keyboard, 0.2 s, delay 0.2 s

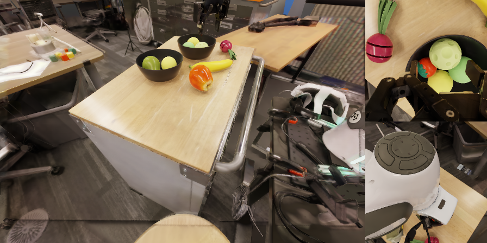R 101 199 665, -2 100 5, -87 0 -49, 74. Camera 305, -1 74 67, 100 2 0

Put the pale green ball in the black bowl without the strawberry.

> a5 f3 w1 k1 x1
